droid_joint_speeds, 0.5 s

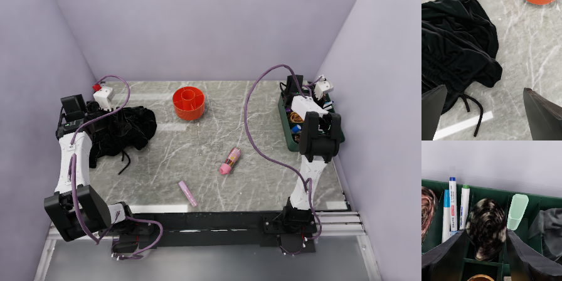R joints -5 121 88 -14 73 41, 462 -490 145, 13 -96 -24, -98 -16 8, 46. L joints 18 73 62 -35 33 20, 332 335 217, 73 -33 -60, -32 -94 12, 86. Camera -175 11 956, 50 -2 -86, -1 -100 2

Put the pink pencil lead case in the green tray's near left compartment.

[0.54, -0.91, -1.05, 0.33, -0.22, -0.22, 0.46, 0.00, 0.00, 0.00, 0.00, 0.00, 0.00, 0.00]
